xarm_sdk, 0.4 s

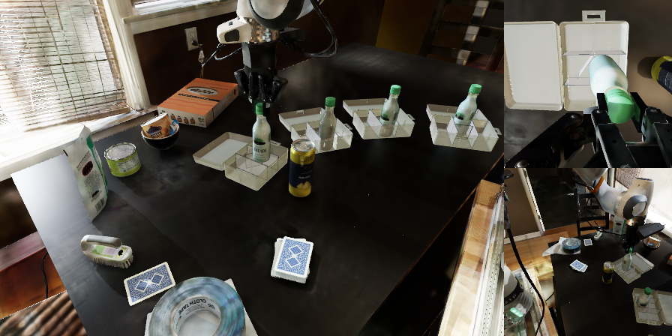R 606 -76 197, 1 -2 -100, -100 0 -1, 28. Camera 195 495 546, 49 -63 -60, -80 -60 -3
arm.set_servo_cartesian([605.6, -75.9, 197.0, -179.5, -1.3, -89.8])
arm.set_gripper_position(269)

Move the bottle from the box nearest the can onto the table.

arm.set_servo_cartesian([603.3, -72.5, 219.6, -180.0, -0.1, -89.3])
arm.set_gripper_position(0)
